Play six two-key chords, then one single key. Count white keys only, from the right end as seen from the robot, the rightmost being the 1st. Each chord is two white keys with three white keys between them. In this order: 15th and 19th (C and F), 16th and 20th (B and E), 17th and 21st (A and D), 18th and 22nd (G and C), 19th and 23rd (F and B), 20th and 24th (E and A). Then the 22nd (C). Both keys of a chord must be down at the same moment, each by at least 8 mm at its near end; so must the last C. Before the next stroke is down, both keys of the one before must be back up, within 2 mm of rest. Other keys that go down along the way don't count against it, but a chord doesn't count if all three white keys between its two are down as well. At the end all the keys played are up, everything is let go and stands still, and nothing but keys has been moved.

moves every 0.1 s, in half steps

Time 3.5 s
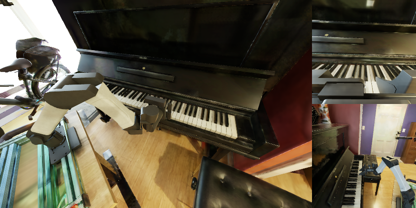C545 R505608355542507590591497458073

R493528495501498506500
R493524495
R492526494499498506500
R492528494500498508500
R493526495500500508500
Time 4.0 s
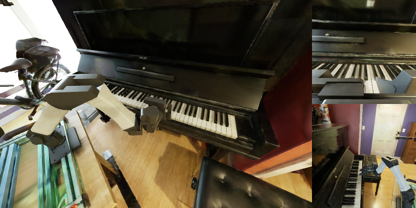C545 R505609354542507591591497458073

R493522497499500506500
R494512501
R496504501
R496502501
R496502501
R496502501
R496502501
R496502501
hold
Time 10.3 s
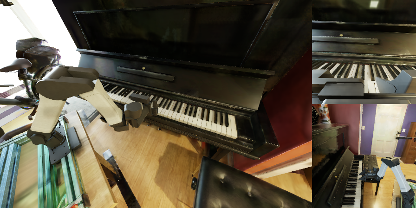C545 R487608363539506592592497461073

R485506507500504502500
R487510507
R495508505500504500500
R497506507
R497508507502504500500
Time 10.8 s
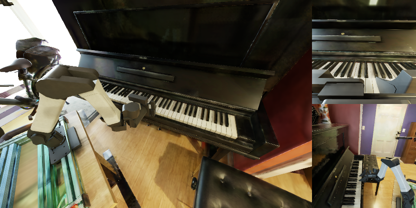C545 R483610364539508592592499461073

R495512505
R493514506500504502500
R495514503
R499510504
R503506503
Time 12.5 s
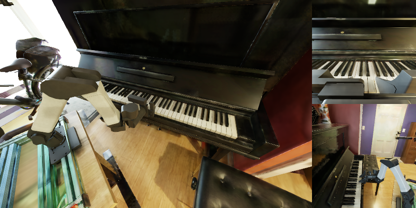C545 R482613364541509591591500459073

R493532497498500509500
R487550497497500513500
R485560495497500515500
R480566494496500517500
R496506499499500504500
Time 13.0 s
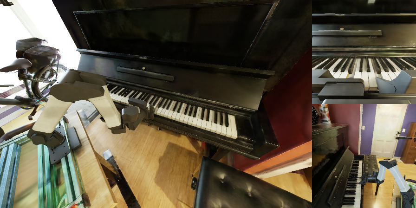C545 R481617364542509590591501458073

R511460504500500498500
R513434505500500492500
R514412509503498485500
R493432514503498487500
R469468517501500496500
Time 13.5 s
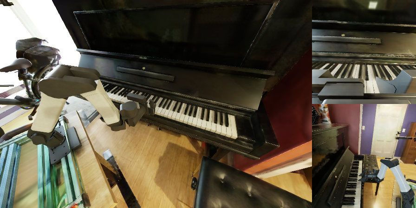C545 R483609365542505591591496459073

R458516513498500509500
R465540508497500513500
R481546498497502513500
R481562490495502515500
R477568489494502518500
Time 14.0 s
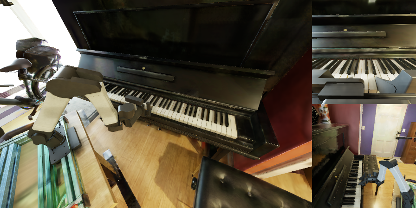C545 R477616367541510591591502459073

R475566489494502520500
R493506495499500506500
R508460500501500496500
R513438501502500491500
R519418502503500487500
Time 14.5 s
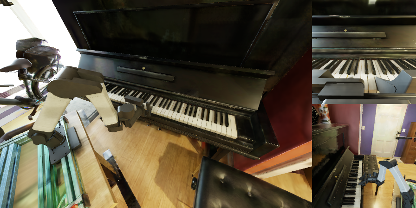C545 R477614367542507591591499458073

R514424499503500487460
R509444496502500491460
R502474489500500498460
R497494484498500502462
R492504483497500505483
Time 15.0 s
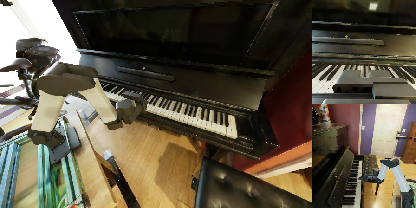C545 R479608367542504591591495458000

R491510479497500507500
R489516480497500507500
R487522480498500509500
R484532485496498511500
R483542487497498513500
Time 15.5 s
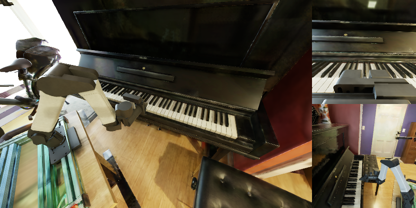C545 R478610365543506590590498457000

R479556488495498515500
R475568487494498520500
R472566486494498520500
R470564486494498520500
R490506492499498504500
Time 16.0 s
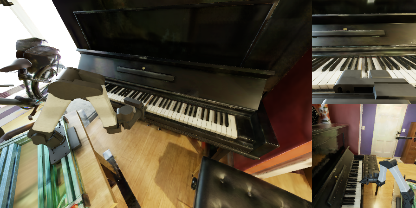C545 R476617365542509590590502457000

R505460495501498494500
R503422487499498496540
R498388482499498496540
R491378461499498496540
R482396445500498498540
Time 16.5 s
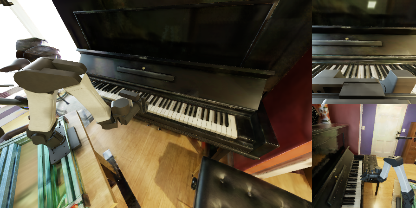C545 R476601362543506590590498457052

R474446446497498505527
R471484461496496509516
R473500479496494509500
R478496482497492507500
R482484482498494502500
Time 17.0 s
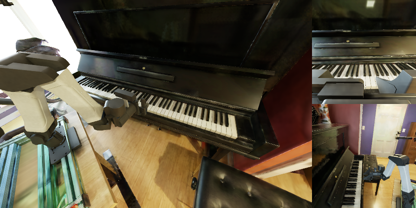C545 R474598356543508590590502457074

R485476479
R486476483
R487482489
R490486492
R490488492
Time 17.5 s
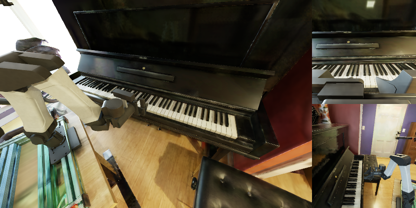C545 R473596354543508590590502457074

R490488492
R492488492
R494488493
R497492497
hold
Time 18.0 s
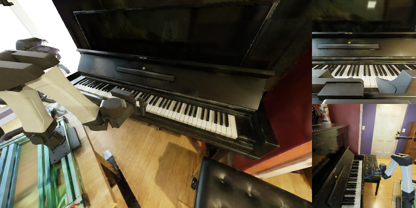C545 R472594353542508591591500458074

hold
hold
hold
hold
hold
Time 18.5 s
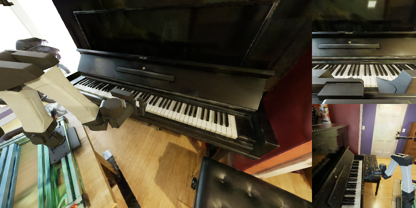C545 R472595353541508591591501458074

hold
hold
hold
hold
hold
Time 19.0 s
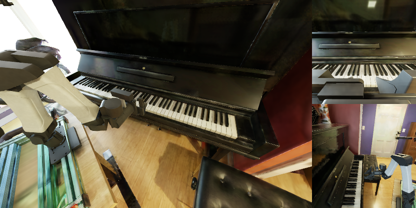C545 R472595353541508591591501458074

hold
hold
hold
hold
hold
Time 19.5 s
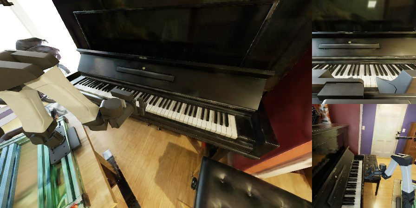C545 R472595353541508591591501458074

done
